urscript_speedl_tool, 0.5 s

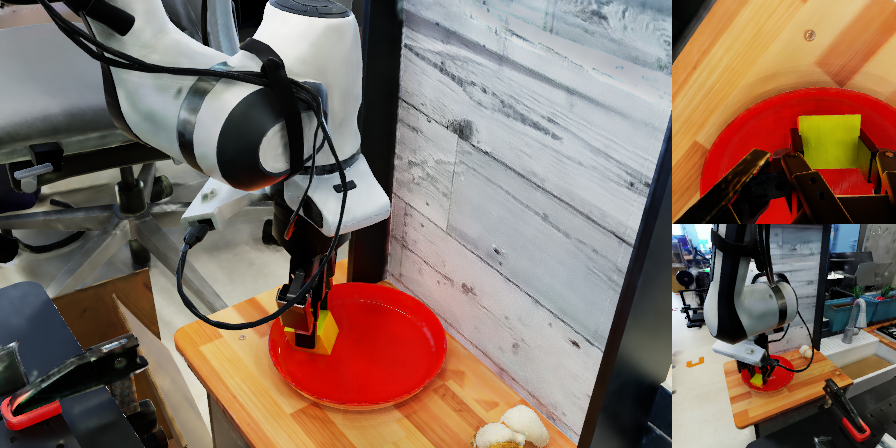R -25 594 669, -1 100 0, 23 1 97, 40. Camera 619, 0 57 82, 100 0 0

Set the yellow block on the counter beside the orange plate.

speedl(in_tool([0.079, -0.011, -0.092, 0.00, 0.00, 0.00]), a=5)
rq_move(254)
